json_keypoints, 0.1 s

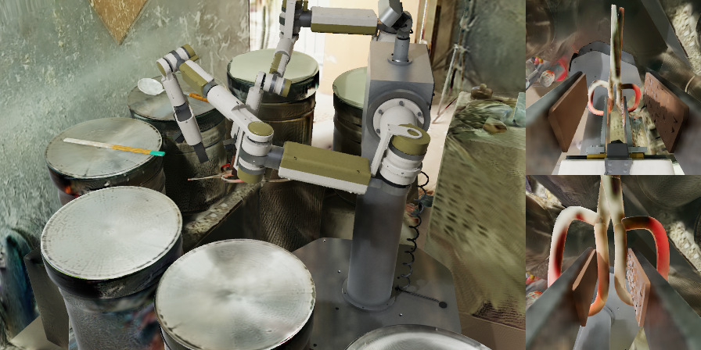R 456 84 927, 24 10 -97, 38 -93 0, 24. L 548 124 999, -26 -11 -96, 39 -92 0, 46. Camera 163 1613 1967, 11 -82 -56, -99 -13 0
{"right": {"points": [427.1, 71.3, 1043.2, 447.8, 104.0, 927.5, 464.5, 63.2, 927.4]}, "left": {"points": [579.6, 137.9, 1114.1, 560.6, 94.0, 999.3, 535.3, 154.5, 999.1]}}

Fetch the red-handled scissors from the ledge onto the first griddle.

{"right": {"points": [424.1, 76.2, 1050.6, 449.1, 98.2, 934.9, 456.9, 79.8, 934.8]}, "left": {"points": [576.5, 137.7, 1106.7, 557.7, 93.7, 991.8, 532.2, 154.4, 991.6]}}
